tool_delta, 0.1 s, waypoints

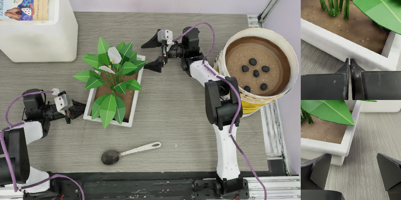R 17 964 501, -100 6 -3, -3 -1 100, 86. L -189 981 292, 94 14 31, 32 -4 -95, 0. Camera 1054, 4 95 31, 100 -4 0

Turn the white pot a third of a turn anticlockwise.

R488509518498498503501 L505507506504500502500
